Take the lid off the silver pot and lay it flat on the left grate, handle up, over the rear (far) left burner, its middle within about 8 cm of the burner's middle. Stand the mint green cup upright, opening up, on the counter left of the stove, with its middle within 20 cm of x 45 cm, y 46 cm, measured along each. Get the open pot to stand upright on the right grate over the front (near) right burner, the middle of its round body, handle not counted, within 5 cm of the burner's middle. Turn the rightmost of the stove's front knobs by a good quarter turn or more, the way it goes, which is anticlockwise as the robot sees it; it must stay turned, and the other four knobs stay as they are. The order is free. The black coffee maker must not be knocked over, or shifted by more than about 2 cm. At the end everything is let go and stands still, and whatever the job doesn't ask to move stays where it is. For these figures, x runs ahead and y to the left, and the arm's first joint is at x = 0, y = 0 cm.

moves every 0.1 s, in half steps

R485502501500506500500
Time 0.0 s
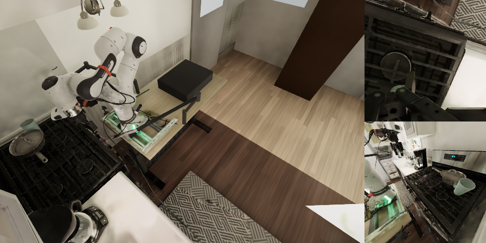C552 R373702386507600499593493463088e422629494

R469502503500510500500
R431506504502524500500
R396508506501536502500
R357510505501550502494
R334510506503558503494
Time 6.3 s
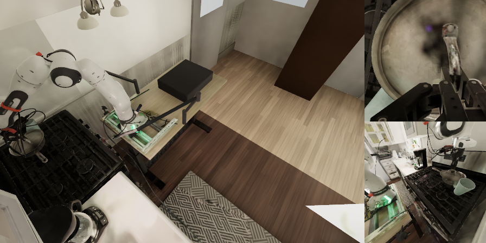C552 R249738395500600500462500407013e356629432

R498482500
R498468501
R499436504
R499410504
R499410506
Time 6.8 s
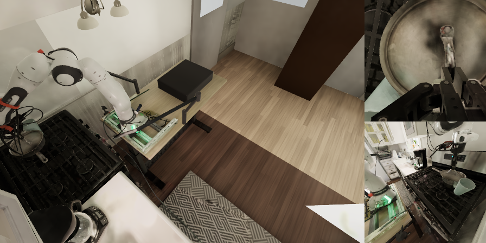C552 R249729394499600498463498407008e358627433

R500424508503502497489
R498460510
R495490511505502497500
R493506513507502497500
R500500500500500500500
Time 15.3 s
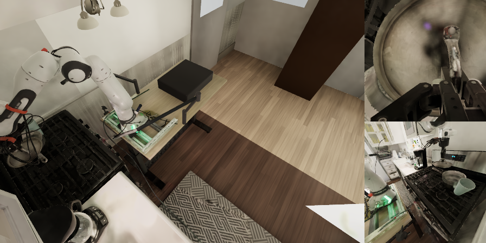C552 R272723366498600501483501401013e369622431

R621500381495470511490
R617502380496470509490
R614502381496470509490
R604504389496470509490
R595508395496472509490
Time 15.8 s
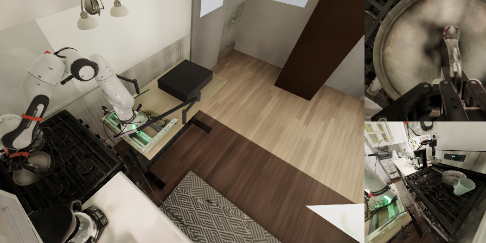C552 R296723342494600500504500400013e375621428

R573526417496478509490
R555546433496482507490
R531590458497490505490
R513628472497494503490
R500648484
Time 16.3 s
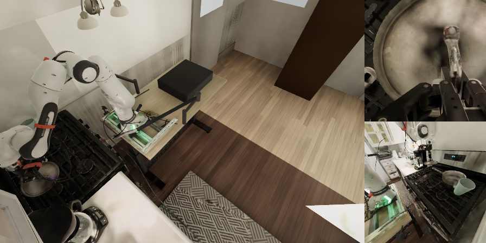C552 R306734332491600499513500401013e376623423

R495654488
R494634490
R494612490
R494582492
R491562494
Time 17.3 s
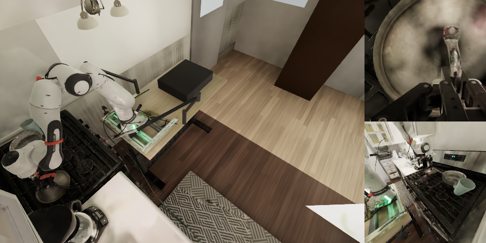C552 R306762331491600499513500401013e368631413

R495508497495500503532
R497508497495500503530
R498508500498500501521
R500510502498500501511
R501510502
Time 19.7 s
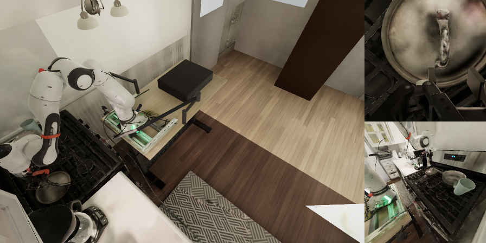C552 R303749330488599496512497401044e371627418

R485388562503498495500
R475370578503496495500
R463378604501478496505
R456394623499460496505
R452430643497442497500
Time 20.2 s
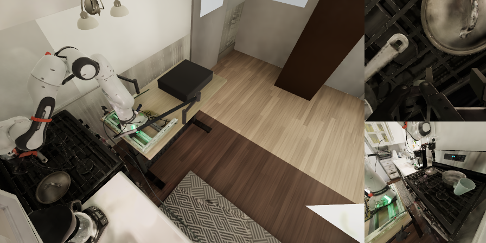C552 R292727346486599496522499402050e377620431

R451462655495432497500
R451484657495428497500
R450492652492426500500
R447494646489424502500
R446494641489424502500
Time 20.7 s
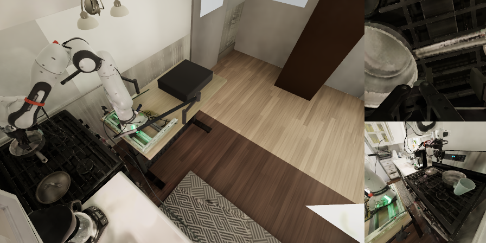C552 R277724378489599490561499421050e379617442

R443492637489424504500
R440490634489424504500
R438490631489422504500
R436490631489422502500
R431488626489424502500
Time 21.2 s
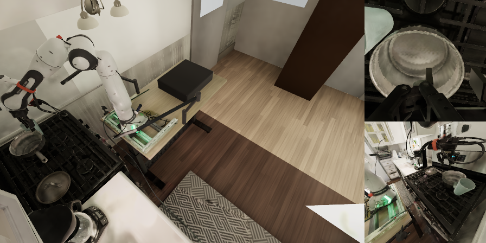C552 R263723408493598482590499457050e377617447

R422490621489424502500
R423494607489430502500
R424496595489434502500
R433498573492444500500
R442498556492450500500
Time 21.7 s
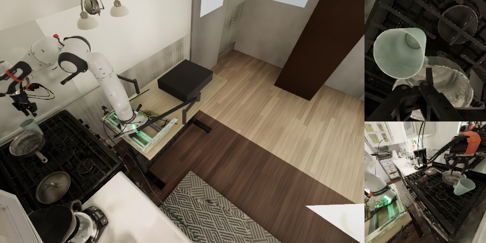C552 R252722433499598478600500494050e367620447

R453498532492462500500
R463496516492470500500
R476494498492480500500
R484492488492486500500
R492492482490490500500
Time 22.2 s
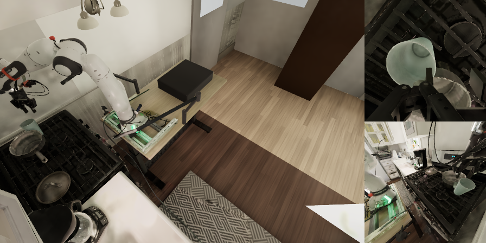C552 R247722439501598479600500506050e361623447

R494492480490492500500
R496492481490494500500
R496492483490494500500
R497494487494494499500
R497496493
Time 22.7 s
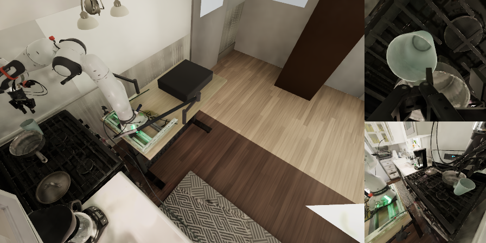C552 R246721437502597475600500509050e360623446

R499500496
hold
hold
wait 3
R499514496
R496530491
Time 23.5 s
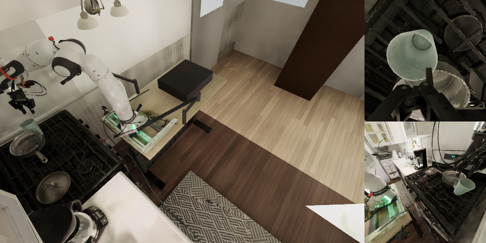C552 R246722436503597475599499510050e359624446

R492558482502500499500
R486580474505500497500
R485588470
R485588470
R488580474
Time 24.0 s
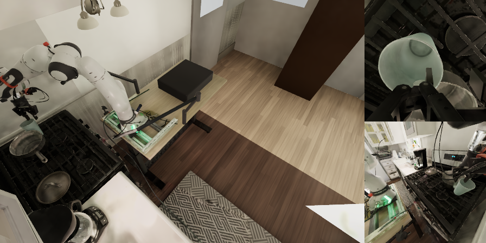C552 R245735432507597476599496510050e353627443

R492572480
R495558485
R499546487
R500528490
R502514492
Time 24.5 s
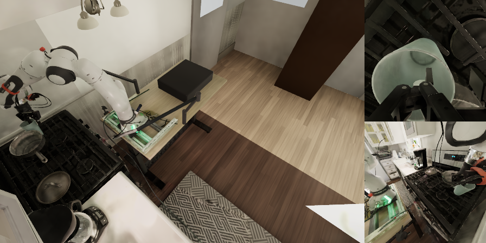C552 R245745430507597477599495510050e349631441

R501506494501500506460
R501502494501500506460
R501502494501500506460
R504502493501500504465
R506502493501500504475
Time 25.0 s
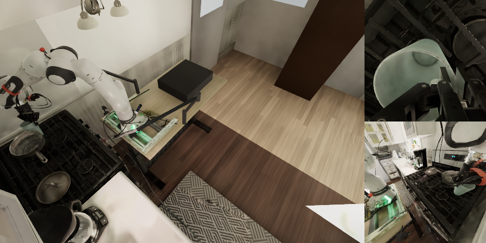C552 R244745430505597477599497510011e349631441

R507498496500500502485
R507494497500500502495
R506494499
R504496501
hold
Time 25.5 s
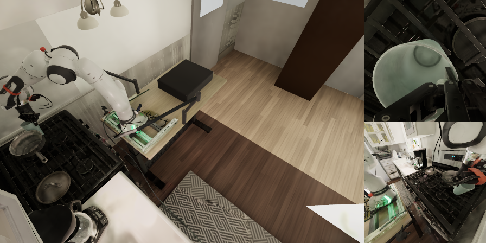C552 R245745429504597477599498510004e350630441

hold
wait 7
R497490503
R497480505
R493460511
R494442515
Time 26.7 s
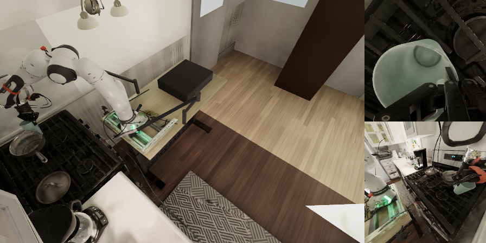C552 R244743429503597477599500511004e351629441

R495424521
R498412526
R498422524501502494497
R501436521501504494497
R503462515504504493497
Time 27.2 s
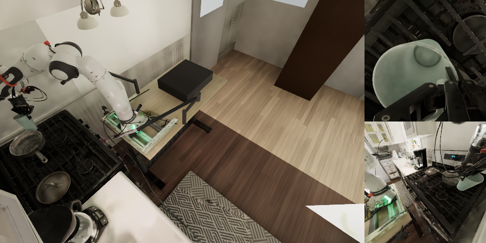C552 R243729432502597476599501512004e355626444

R504482511504504493497
R504494507504504493497
R504500507504504493497
R504500507504504493497
R504500507504504493497
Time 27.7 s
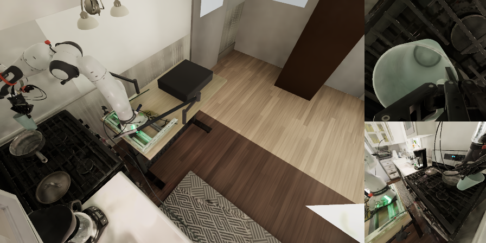C552 R243728433503597476599500512004e355626444

R501498506503504495497
R497498505
R495502503
R495504503
R496506501
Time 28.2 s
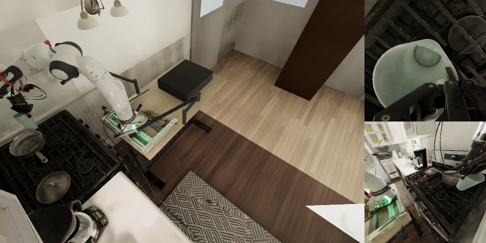C552 R243728433504597477599498510004e355626444

R498504500
hold
hold
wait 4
R515496508502504500497
R529496517502510500497
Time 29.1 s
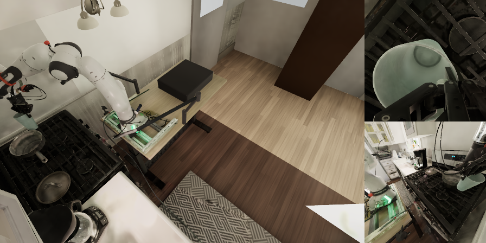C552 R243728434505597478600497509004e356626444

R567492536506522501497
R603488551510530502497
R646482543513542505497
R679480526513548507497
R697482477508542508497
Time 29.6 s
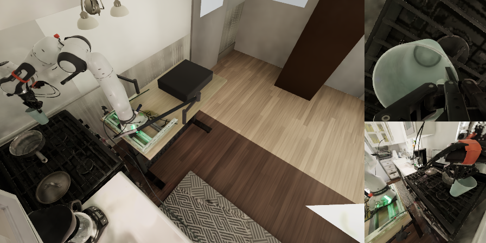C552 R260727444503599488599496486004e370619450

R702488437504532509497
R692494400502524511497
R679498378502520511497
R666502371502520511497
R658504373502518511497
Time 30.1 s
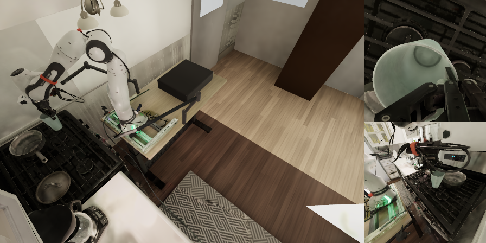C552 R291726425500600493595498469004e398614460

R652506380502518509497
R648506385502520509497
R646506387504520509497
R644504386504520509497
R644504386502520509497
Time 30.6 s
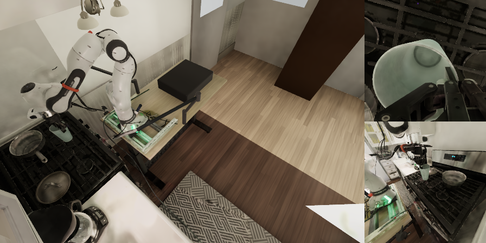C552 R318726401497600498591502458004e413616464

R644506386501520506497
R646506387499520504497
R646506387502520500497
R646506389502520500497
R644506386502520499497
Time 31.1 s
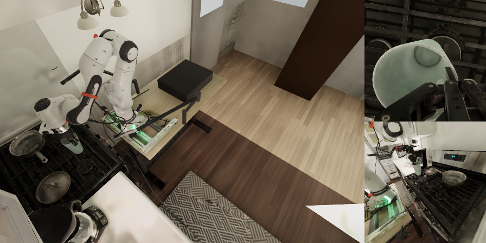C552 R344727379493600502585507448004e418617464

R641504383502522499497
R640506379503522497497
R639508375505522495497
R639510373506520493497
R640512369506520491497
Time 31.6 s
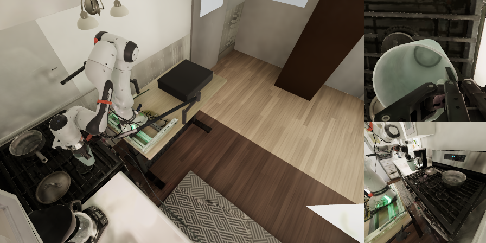C552 R370727357490599505578510438004e416616458

R642514367506520491497
R640514369508522492497
R638514370510520492497
R626516378510520494497
R616520384508518492497
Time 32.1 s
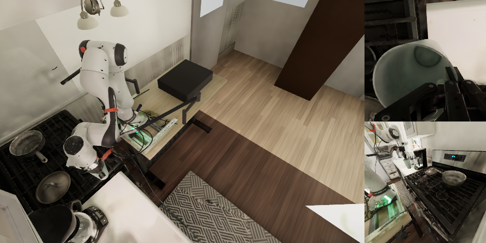C552 R395728335491599508570512429004e405616440

R598532400508516492497
R586542415508514492497
R564572437508510492497
R552596455506506493497
R535606473505504495497
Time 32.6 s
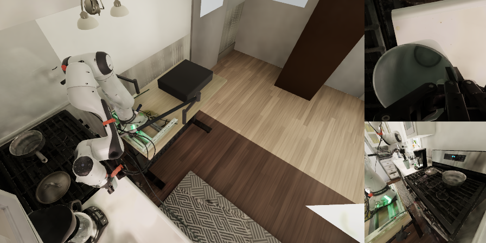C552 R407735323494599512565513425004e392620423

R525606481
R518588486
R513572489
R512554491
R512544493
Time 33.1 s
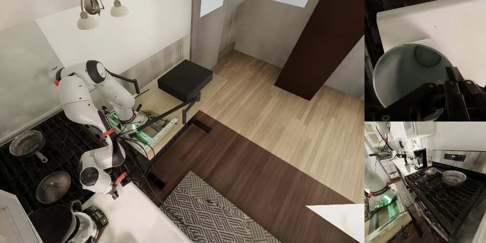C552 R409751321495599514564514424004e385626413

R512528495
R512518495
R509510496496498499540
R509508496496498499540
R509508496498498500537
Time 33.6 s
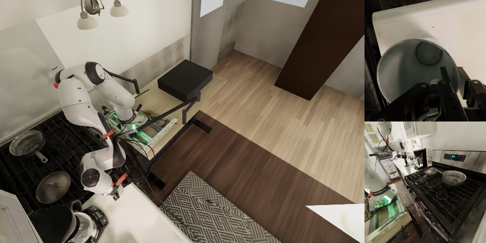C552 R409753321496599514564513424021e384627411

R509508498498498500528
R506508499498498500518
R504506499498498500509
R501506502
R499504504
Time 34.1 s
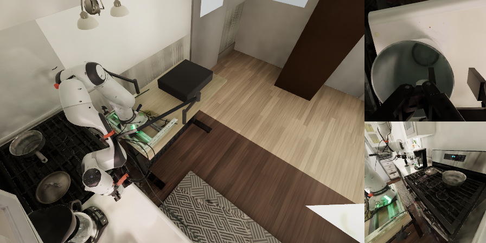C552 R410754320496599512565512425045e385627411

R499502504
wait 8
R500482500
R500468498
R499430494
R501398494
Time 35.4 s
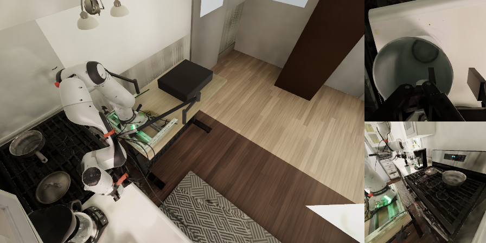C552 R410751319495599511564512424045e386625413

R483378512497512495500
R461370534493522494500
R422378562487534493500
R393390588483542494500
R368418605486554499505
